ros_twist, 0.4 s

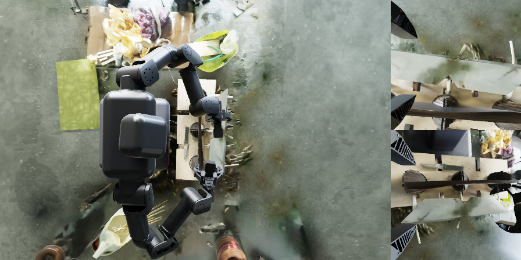R 322 -160 239, 3 44 -90, 100 -7 0, 94. L 388 86 148, 16 -14 -98, -99 -7 -15, 92. Camera 213 11 1996, 2 1 -100, 100 1 2

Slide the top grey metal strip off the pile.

right_twist: {linear: {x: 0.000, y: 0.000, z: 0.000}, angular: {x: 0.00, y: 0.00, z: 0.00}}
right_gripper: {position: 0.094}
left_twist: {linear: {x: 0.005, y: -0.089, z: -0.063}, angular: {x: 0.18, y: -0.04, z: -0.16}}
left_gripper: {position: 0.084}
